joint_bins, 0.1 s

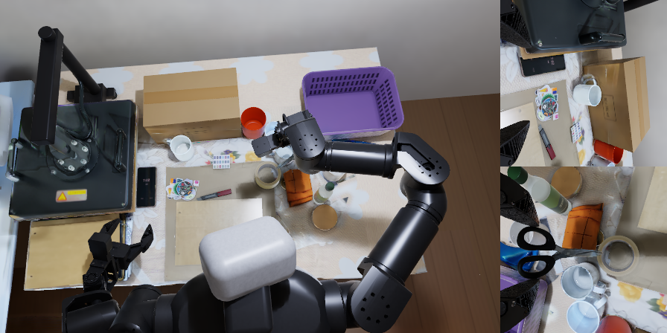R joints -97 -44 103 -119 4 62 84, 441 -200 222, 5 -17 -98, 97 24 0, 70. L joints 56 7 48 -160 27 49 -33, 266 335 215, 78 -22 -59, -26 -97 1, 92. Camera 77 -13 1296, 29 -2 -96, -9 -100 -1

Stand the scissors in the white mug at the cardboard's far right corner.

128 128 128 132 128 124 128 81 128 128 128 128 128 128 128 255
